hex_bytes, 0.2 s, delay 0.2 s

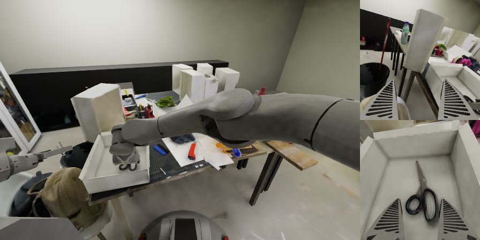R -265 556 534, -26 83 50, 96 14 25, 98. L -546 448 502, 19 40 89, 96 -28 -8, 113. Base. Camera 590, 0 50 87, 100 0 0

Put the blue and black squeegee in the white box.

8098097FE7FF7FF8082F28008008008008008000CD800800800
